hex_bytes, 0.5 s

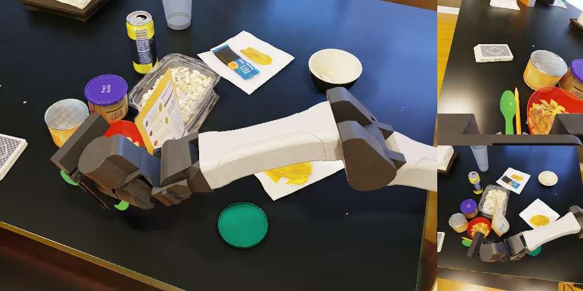R -212 659 476, -70 44 56, 54 -19 82, 27. Camera 712, 0 76 65, 100 0 0

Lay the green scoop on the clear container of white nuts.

6E97E28898358207DBA31
